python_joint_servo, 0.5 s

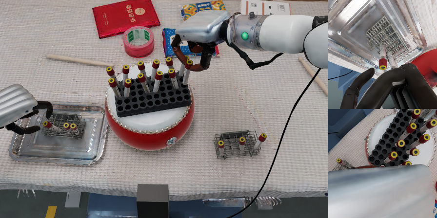R joints 74 -47 12 -110 -52 19 -14, 397 -55 233, -28 32 -91, 70 71 3, 14, tips -12 96 117, -30 111 147, -27 73 82, -42 76 72, -57 80 60. L joints -26 -71 11 -66 110 80 -9, 320 310 94, -6 -46 -89, 75 -61 26, 29, tips 8 97 123, 28 123 146, 27 80 87, 42 86 73, 58 86 61. Camera -12 -17 722, 51 3 -86, 2 -100 -2
right.servo_j([1.294, -0.821, 0.215, -1.921, -0.901, 0.324, -0.251])
right.gripper.move(0.014)
right.move_thumb(-0.012, 0.096, 0.117)
right.move_index(-0.030, 0.111, 0.147)
right.move_middle(-0.027, 0.073, 0.082)
right.move_ring(-0.042, 0.076, 0.072)
right.move_little(-0.057, 0.080, 0.060)
left.servo_j([-0.455, -1.243, 0.193, -1.147, 1.914, 1.388, -0.165])
left.gripper.move(0.029)
left.move_thumb(0.008, 0.097, 0.123)
left.move_index(0.028, 0.123, 0.146)
left.move_middle(0.027, 0.080, 0.087)
left.move_ring(0.042, 0.086, 0.073)
left.move_little(0.058, 0.086, 0.061)

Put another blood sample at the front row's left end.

right.servo_j([1.319, -0.877, 0.158, -1.912, -0.864, 0.381, -0.297])
right.gripper.move(0.000)
left.servo_j([-0.454, -1.299, 0.190, -1.088, 1.909, 1.382, -0.170])
left.gripper.move(0.035)
